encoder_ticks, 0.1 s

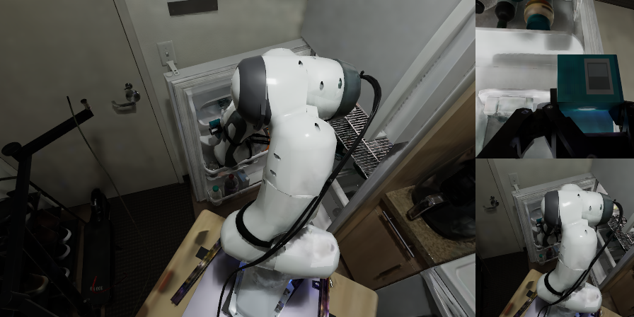R joints 12 18 21 -146 -27 201 4, 431 389 186, 35 50 -80, -82 57 0, 52. Camera -197 1 950, 54 26 -80, 44 -90 0
2182,2254,2287,382,1742,4336,2097,52

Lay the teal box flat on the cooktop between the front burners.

2156,2220,2308,358,1726,4327,2126,52
